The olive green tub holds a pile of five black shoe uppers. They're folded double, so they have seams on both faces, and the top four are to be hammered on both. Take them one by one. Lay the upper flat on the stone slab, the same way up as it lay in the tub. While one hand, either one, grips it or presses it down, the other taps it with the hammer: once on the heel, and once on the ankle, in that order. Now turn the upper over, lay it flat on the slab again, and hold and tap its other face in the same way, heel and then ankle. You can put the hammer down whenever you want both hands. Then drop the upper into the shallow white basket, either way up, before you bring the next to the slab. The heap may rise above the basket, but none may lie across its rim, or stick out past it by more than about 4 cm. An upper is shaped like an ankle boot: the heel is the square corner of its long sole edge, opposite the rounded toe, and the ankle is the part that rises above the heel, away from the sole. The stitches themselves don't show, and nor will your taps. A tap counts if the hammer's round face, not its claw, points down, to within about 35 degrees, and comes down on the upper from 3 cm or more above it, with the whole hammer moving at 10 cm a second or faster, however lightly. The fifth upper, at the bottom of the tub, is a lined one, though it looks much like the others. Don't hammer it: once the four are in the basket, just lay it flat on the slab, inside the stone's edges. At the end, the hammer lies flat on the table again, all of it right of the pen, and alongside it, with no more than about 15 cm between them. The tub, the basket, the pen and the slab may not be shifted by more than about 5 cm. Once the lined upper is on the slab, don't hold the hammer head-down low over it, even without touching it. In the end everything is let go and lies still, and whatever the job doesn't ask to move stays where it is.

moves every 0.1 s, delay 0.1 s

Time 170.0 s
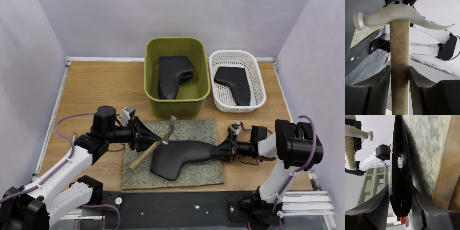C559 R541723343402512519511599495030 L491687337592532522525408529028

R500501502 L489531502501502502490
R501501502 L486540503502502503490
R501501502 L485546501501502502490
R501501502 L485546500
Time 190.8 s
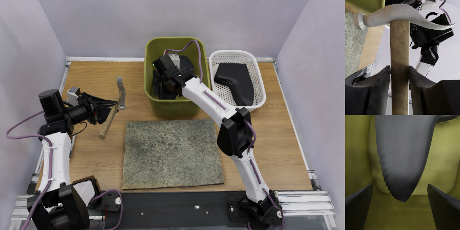C559 R498703408492574567600502509085 L453671364572526564505406533028

R501533516
R504538516498501497500
R506543515496501495500
R506547515495501494500
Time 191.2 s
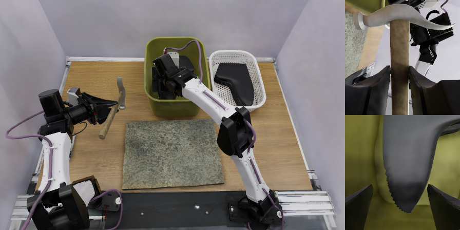C559 R496702412490569571599505509085 L453671364572526564505406533028

R505541512495501495500
R504532511496500496500
R503526510497500496500
R503527511496500496500
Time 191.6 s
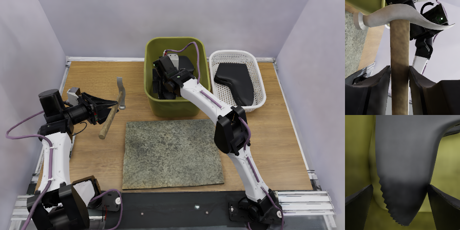C559 R497707415491570571600504508085 L453671364572526564505406533028

R504533511495500496500
R507538508494500495500
R509540503492500494500
R508537501492500494500
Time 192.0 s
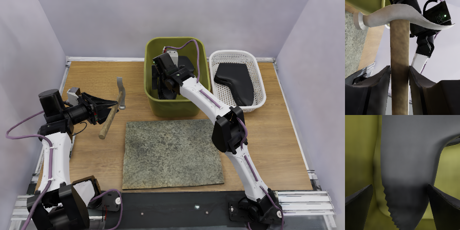C559 R496706419490568573600505508085 L453671364572526564505406533028

R507536499493499494500
R507536498492499494500
R507536497492499494500
R507536497492500495500
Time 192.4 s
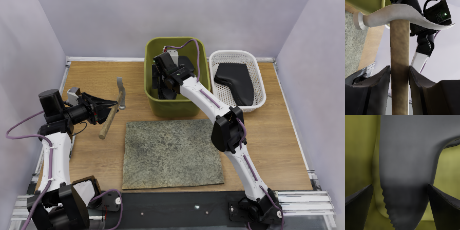C559 R496706420491568573600505508085 L453671364572526564505406533028

R506534497493500495500
R505530496494500496500
R504526496494500497500
R503524495494500498500
